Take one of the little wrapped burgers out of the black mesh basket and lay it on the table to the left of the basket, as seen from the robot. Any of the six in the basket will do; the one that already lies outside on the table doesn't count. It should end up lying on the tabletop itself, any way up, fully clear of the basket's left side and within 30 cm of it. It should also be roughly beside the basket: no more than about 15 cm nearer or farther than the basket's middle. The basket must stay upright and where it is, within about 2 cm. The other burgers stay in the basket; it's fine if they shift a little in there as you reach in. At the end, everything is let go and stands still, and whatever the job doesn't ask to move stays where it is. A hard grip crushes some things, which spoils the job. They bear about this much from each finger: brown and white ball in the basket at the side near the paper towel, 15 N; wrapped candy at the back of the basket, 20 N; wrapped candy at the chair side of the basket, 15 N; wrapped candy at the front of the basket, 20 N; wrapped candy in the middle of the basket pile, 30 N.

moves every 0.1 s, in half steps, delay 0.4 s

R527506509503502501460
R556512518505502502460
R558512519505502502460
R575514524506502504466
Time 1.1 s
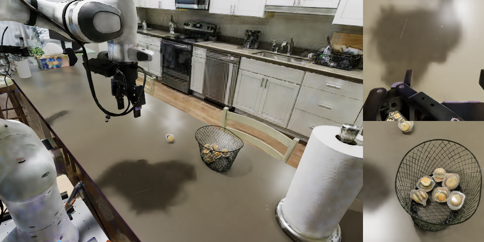C528 R460580404503600492428508569088e381504318

R587512528506502504475
R595510533508502504484
R604512534508502505494
R607514535511504507500
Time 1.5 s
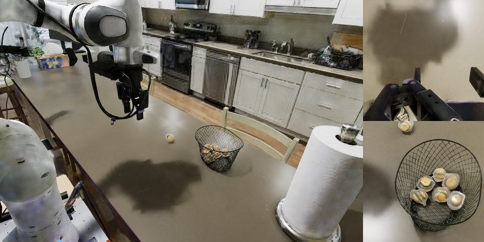C528 R466583406501600494430505571059e384502321

R608514539512504509500
R609514541514504510500
R606514544516504509500
R606514546517504511500
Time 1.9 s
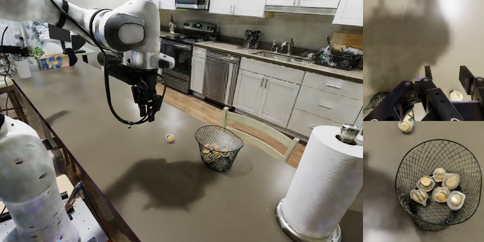C528 R478585409500600499431501573043e392498328

R606516544517504511500
R608516546517506511500
R608516546518506508500
R608518546518506508500
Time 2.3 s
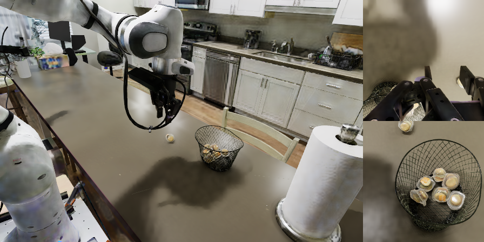C528 R490588413497600504433495574044e402496335

R608522544518504508500
R608524544515504507500
R607530542515504507500
R605536542515504507500
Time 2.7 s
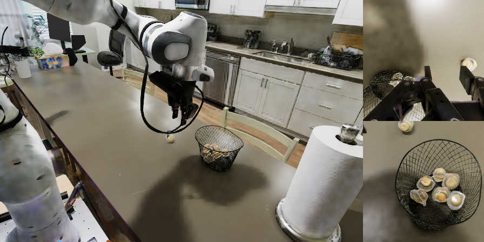C528 R505592418492599513437485576044e414495344

R603542543515504507500
R597552539515504505500
R592560537512502504500
R584562533511502502500
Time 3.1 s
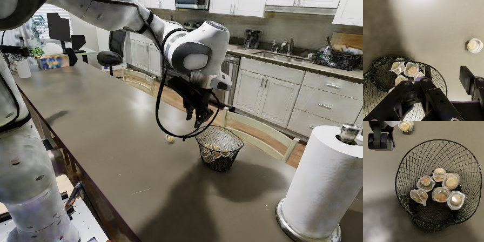C528 R517596422489597520440478577044e424496351

R565546527509500501500
R553542523506500500500
R541534519
R534530517
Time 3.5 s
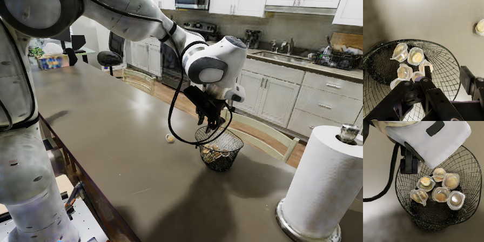C528 R529605427486596526443471577044e436500359

R529528515506500498500
R526524512506500498500
R523518511506500498500
R523514511
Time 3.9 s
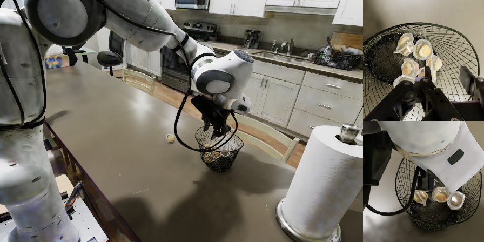C528 R534612428485595527444470577044e442504364

R521512511
R521512511
R521512511
R519506512
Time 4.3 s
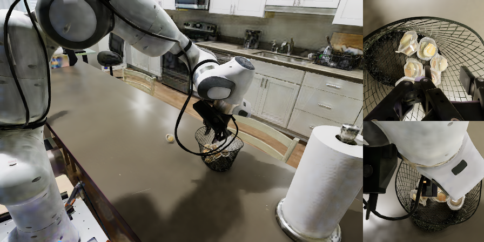C528 R535617429485595527444469577044e445505366

R517502511
R517496511
R515494512506498498500
R514494510506498498500
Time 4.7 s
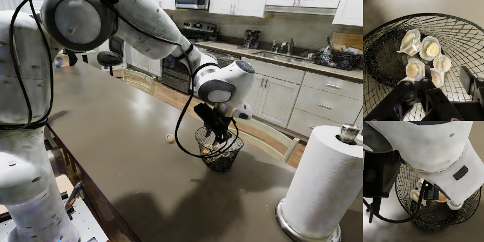C528 R536619429485595527444469577044e446506366

R514494510
R512496509
R508498505
R504500505
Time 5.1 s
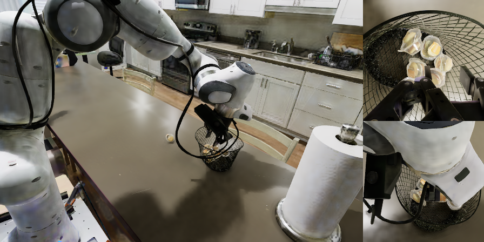C528 R537620429485595527444469577044e447507367

hold
hold
hold
hold
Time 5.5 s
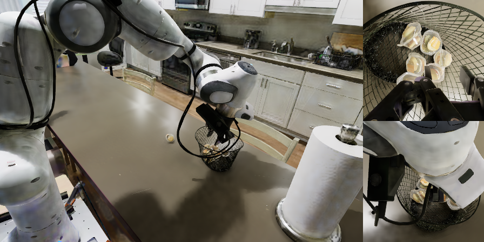C528 R539619430486595529443468576044e448507367

hold
R498504501
R497510503
R495512504
R493518505
R493520505
R493518505
R491520505
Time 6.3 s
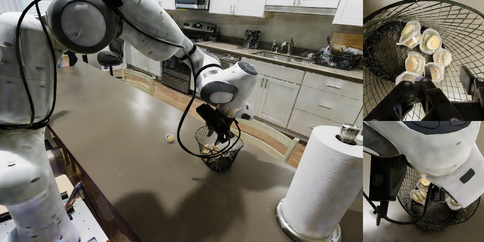C528 R539620431486595529443468576044e448508367

R491520505
R491518505
R491518503
R489520504
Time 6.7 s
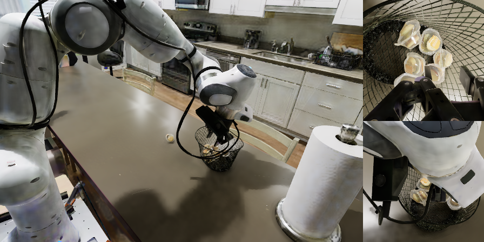C528 R539622432486595529443468576044e449508368

R489518504
R489520504
R488520502
R488520502
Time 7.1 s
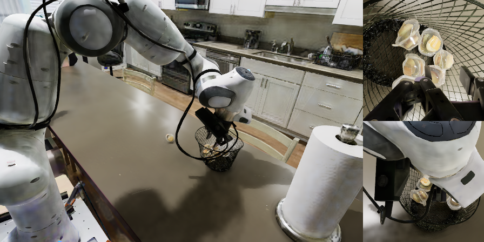C528 R538624433486595529443468576044e450509369

R488520502
R488520502500502500500
R487518500
R487520500
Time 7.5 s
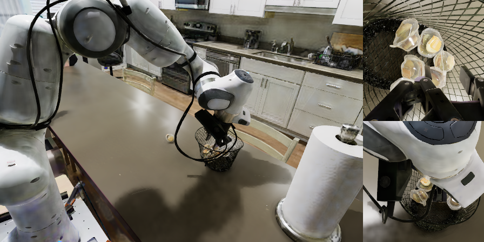C528 R538627434486594529443468576044e451510370

R485520501
R487518500
R487520500
R487520500
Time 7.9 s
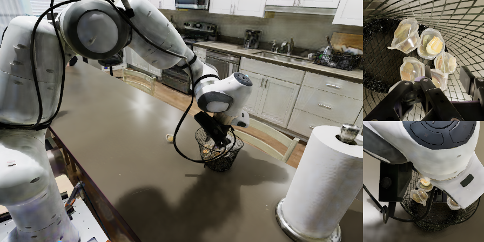C528 R538629435486594530444467576044e451511370

R487516498
R489518498
R489518498
R489520498
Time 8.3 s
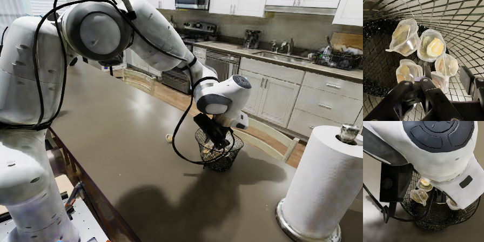C528 R538631436486594530444467576044e452511371

R487520498
R487516498
R489510498
R489506498
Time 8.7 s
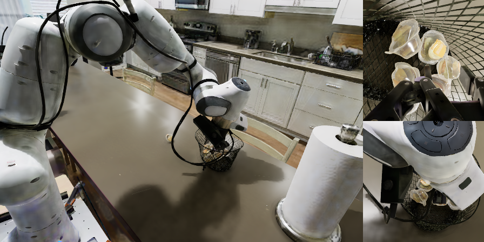C528 R538633436486594530444467576044e453512372

R489504498
R489504498
R489504498
R489504498
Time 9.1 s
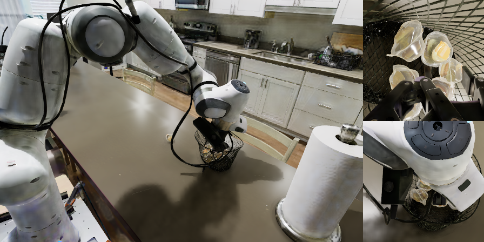C528 R537635436486594530444467576044e453513372

R489502500
R493498498
R495496498
R497494497
R497494497
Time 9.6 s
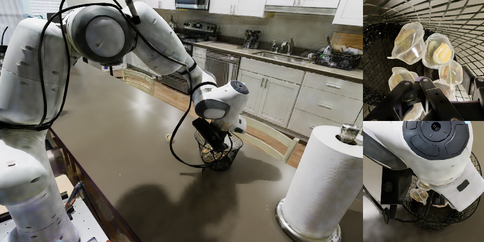C528 R537636436486594530444468576044e453513372

R499494496
R499496496
R501496497
hold
